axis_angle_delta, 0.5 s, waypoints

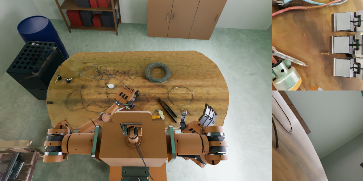R 328 -441 119, 93 -2 -36, 2 100 -1, 114, tips -129 -30 147, -227 -163 110, -203 -195 108, -176 -221 95. L 464 38 33, -12 -8 -99, 98 16 -13, 35, tips -135 62 126, -131 103 125, -106 129 125, -81 153 114. Camera -196 -31 1283, 53 3 -85, 1 -100 -3

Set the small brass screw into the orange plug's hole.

right position: 0.0 0.0 0.0; index: 0.0 0.0 0.0; middle: 0.1 0.0 0.1; ring: 0.0 0.0 0.0
left position: 0.4 0.0 -0.2; rotation: 0.94 -0.33 0.10 0.1; gripper: 3.4; thumb: 0.0 0.0 0.0; index: 0.0 0.0 0.0; middle: 0.1 -0.1 0.0; ring: 0.1 -0.1 0.0
